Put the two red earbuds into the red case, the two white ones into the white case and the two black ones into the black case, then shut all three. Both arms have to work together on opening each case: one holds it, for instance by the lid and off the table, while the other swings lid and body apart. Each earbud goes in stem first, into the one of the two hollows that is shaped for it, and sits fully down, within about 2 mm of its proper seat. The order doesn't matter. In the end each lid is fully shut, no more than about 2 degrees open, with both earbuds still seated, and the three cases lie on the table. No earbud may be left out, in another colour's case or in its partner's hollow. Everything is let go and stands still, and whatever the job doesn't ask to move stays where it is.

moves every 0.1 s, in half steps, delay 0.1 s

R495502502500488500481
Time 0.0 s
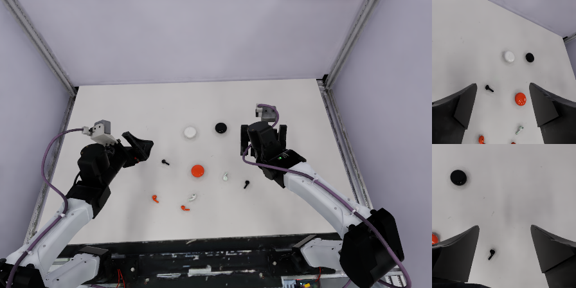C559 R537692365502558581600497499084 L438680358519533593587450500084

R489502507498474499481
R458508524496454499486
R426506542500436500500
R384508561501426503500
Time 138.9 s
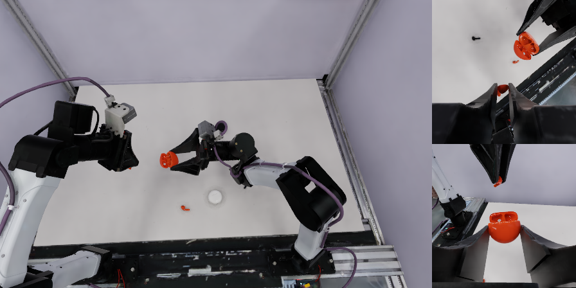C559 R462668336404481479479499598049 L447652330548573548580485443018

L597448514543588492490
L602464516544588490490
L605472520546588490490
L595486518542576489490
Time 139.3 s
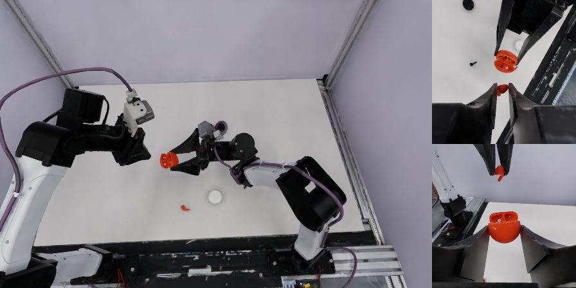C559 R462669336404481479479500598049 L457647330565566538553496415018

L586488521540566488490
L571496520532548486490
L562504522524532485490
L556512522517522487490
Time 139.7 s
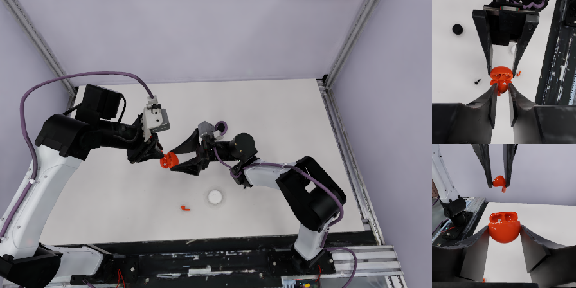C559 R462669336404481479479500598049 L464648331574561527529506405018

L553522518510516489490
L543514515510512489490
L537506515508510490490
L530500512508508490490
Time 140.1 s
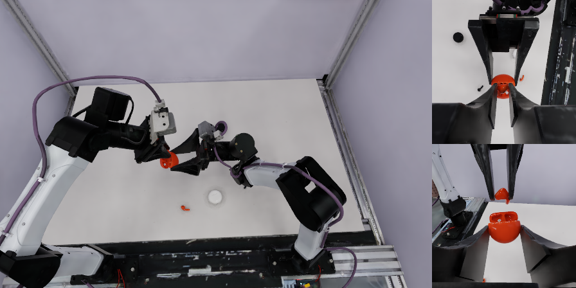C559 R462669336404481479479500598049 L468651332576560525525509404018

L528496510508508490490
L526496509505508491490
L527498507505508491490
L523500506503508491490
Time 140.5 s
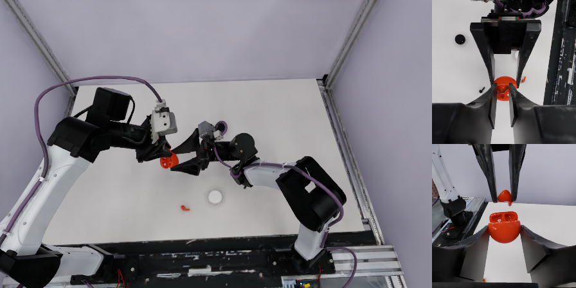C559 R462669336404481479479500598049 L469651333577559526524510404018

L518502504503506492490
L511500504
L505498504
hold
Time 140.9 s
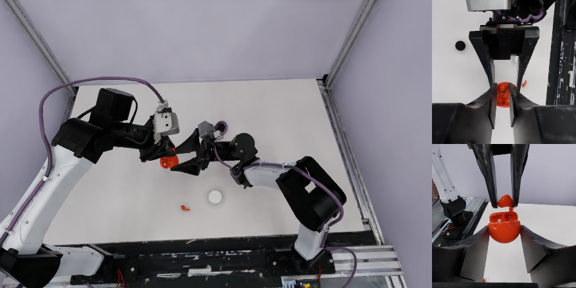C559 R462669336404481479479499598049 L471651333580555524522511403018

hold
hold
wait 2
L513512500504500499509
L522522503509500499500
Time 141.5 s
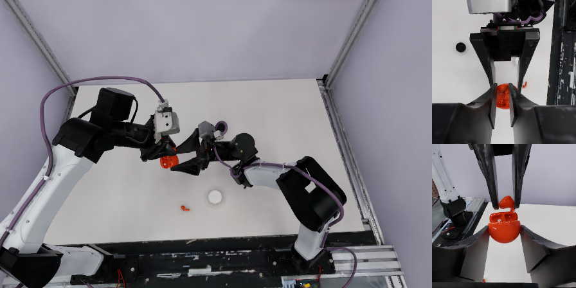C559 R462669336404481479479499598049 L471651334580555524522511403018

L527524503511500498500
L519516507511498498500
L510502514514494496500
L505498517513494498500
